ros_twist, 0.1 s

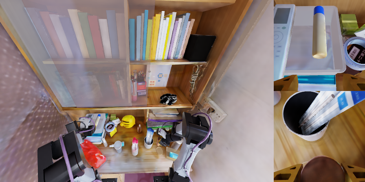R 275 -214 130, 28 53 -80, 89 -45 1, 34. L 330 351 253, 81 -1 -59, 1 -100 3, 41. Camera -95 13 896, 82 -5 -57, -4 -100 2

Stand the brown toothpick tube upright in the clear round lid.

right_twist: {linear: {x: -0.090, y: -0.013, z: -0.005}, angular: {x: 0.12, y: -0.04, z: -0.25}}
right_gripper: {position: 0.000}
left_twist: {linear: {x: 0.000, y: 0.000, z: 0.000}, angular: {x: 0.00, y: 0.00, z: 0.00}}
left_gripper: {position: 0.042}
